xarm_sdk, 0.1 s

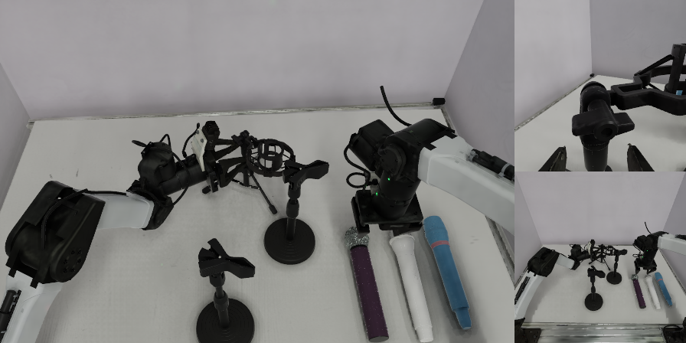R 307 -240 141, 4 0 -100, 0 100 0, 62. L 520 9 132, 40 -92 3, -92 -40 0, 49. Camera -125 -1 861, 63 -2 -78, -5 -100 0
right.set_servo_cartesian([306.6, -240.5, 140.7, -179.9, 2.4, -179.8])
right.set_gripper_position(568)
left.set_servo_cartesian([520.1, 9.2, 132.3, 7.4, -88.2, 106.2])
left.set_gripper_position(451)

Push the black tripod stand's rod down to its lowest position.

right.set_servo_cartesian([306.6, -240.5, 140.7, -180.0, 2.3, -179.8])
right.set_gripper_position(579)
left.set_servo_cartesian([499.1, 49.3, 140.6, -16.2, -87.3, 130.7])
left.set_gripper_position(453)
